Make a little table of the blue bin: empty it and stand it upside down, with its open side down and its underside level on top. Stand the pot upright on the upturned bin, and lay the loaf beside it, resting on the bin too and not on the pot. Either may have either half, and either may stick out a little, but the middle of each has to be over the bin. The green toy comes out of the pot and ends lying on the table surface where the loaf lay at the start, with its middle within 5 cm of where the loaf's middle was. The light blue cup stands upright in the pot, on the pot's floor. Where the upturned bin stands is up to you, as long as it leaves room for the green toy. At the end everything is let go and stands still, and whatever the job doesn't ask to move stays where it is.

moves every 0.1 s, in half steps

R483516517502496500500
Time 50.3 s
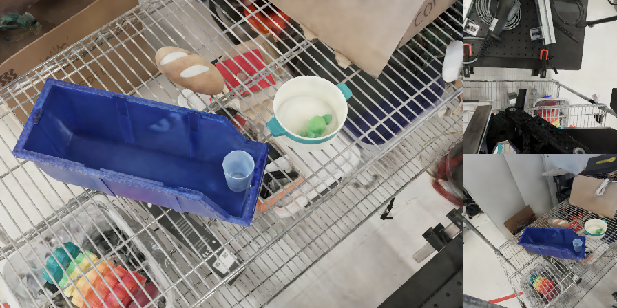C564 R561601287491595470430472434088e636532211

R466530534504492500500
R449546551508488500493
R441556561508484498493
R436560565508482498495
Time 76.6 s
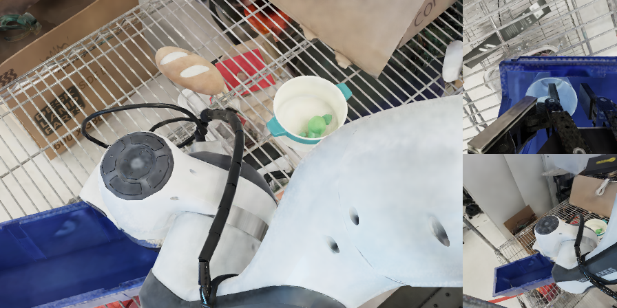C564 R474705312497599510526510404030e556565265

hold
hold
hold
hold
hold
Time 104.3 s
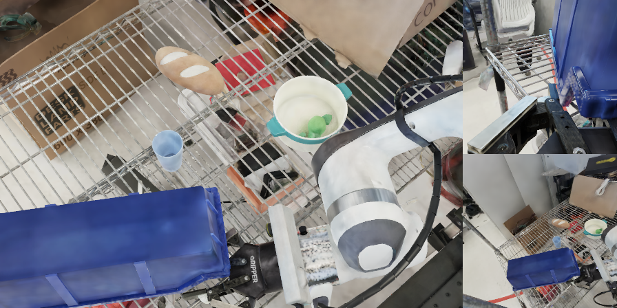C564 R480712297403521485485500599030e615608312

R562496509503496480500
R585486513505490474500
R598478511505488474500
R603468516506484472500
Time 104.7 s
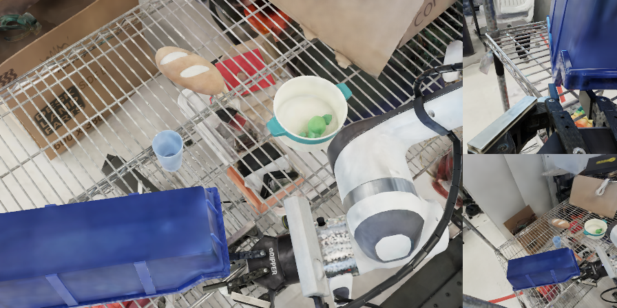C564 R489712301406529485484498599030e619601312

R605464516506480470500e508356472
R599466514506478470500e496358468
R580466532512472471500
R559464551520466469500
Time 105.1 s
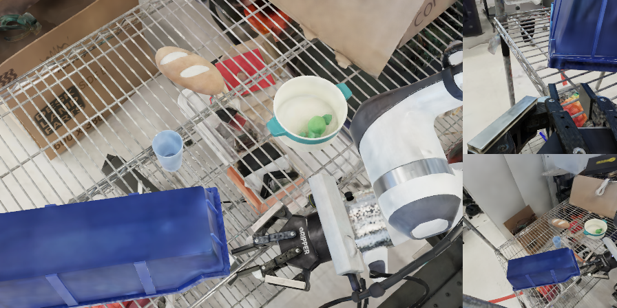C564 R501708306410539479476495597030e621587309

R538472546518470473500
R525472553520470473500
R519472561522468471500
R513480553517472477500
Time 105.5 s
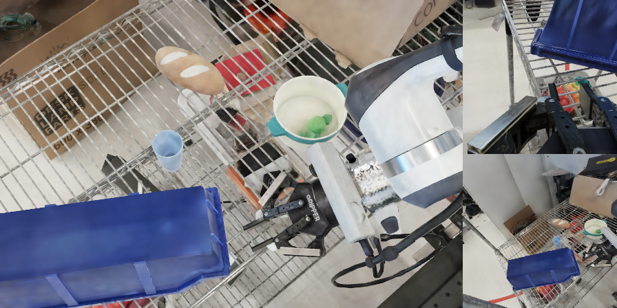C564 R506705315418551473462488592030e615575305

R510474567519472477500
R510472573523468475500
R511478561519474479500
R507476560523472481500
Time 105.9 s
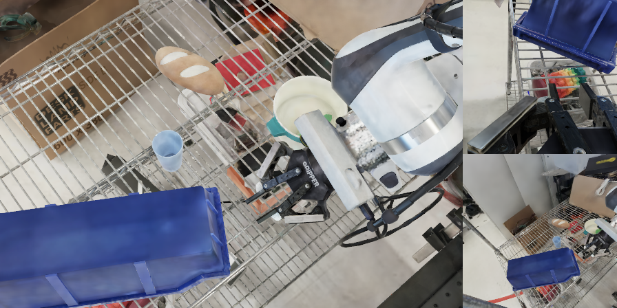C564 R507702324427561470449481584030e608568301

R503476556525468481500
R505478560531462482508
R502478564533460482508
R498476566535460482510
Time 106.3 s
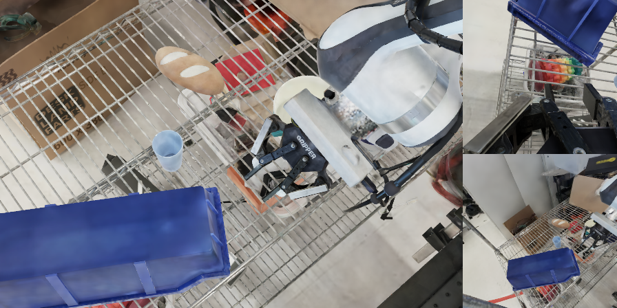C564 R508699333436570469434471570038e603565298

R496476566535460482500
R496476566535460482508
R496476566535460482500
R498478566535460482507
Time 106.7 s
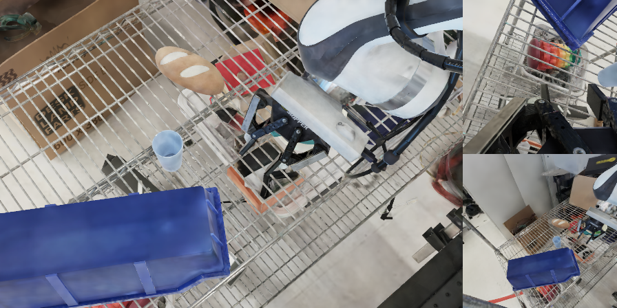C564 R507696343446579471421464549046e598563296

R498478566537460484500
R498478568537460484508
R498478568537458484500
R498480568539456484507
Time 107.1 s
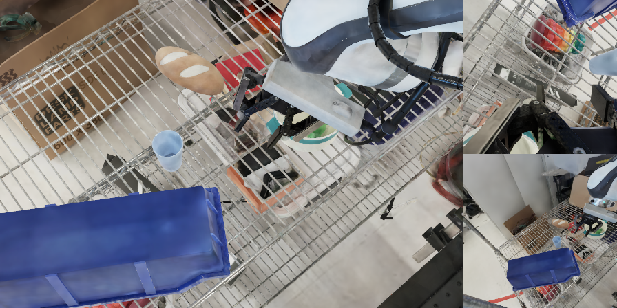C564 R507693352456587477412462527055e594563294

R496480568539456484500
R494482568539456484507
R492484568539456484500
R488488567541456484507
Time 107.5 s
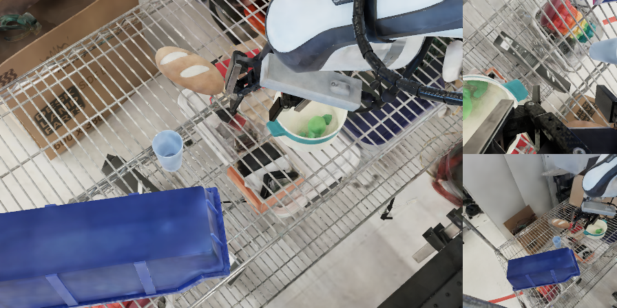C564 R506690361464592486407464502062e590563293

R484492567541456484500
R478496567541456484507
R472502571543458486500
R466508570541454490507
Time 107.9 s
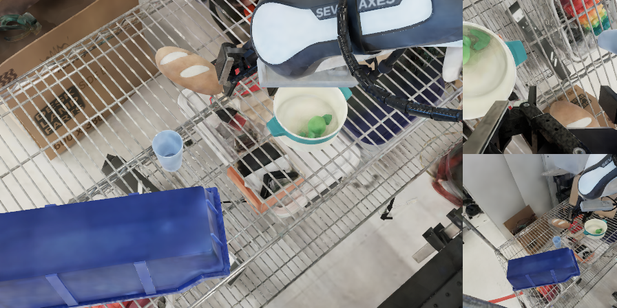C564 R504688369472596496407472477070e586564292

R462512568538452492500
R460516568536450494507
R458516570534450494500
R456518568534450494507
